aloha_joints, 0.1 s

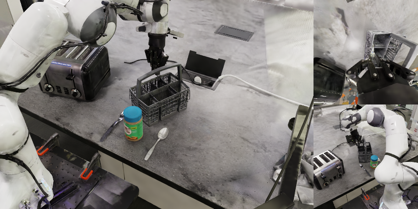R joints -27 43 27 -83 -27 104 -152, 641 -109 154, -26 -10 -96, -36 -91 20, 23. Camera -271 -612 870, 66 36 -66, 48 -88 0
[-0.477, 0.746, 0.480, -1.440, -0.469, 1.818, -2.645, 0.26]

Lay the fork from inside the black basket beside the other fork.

[-0.494, 0.702, 0.506, -1.444, -0.461, 1.775, -2.651, 0.00]
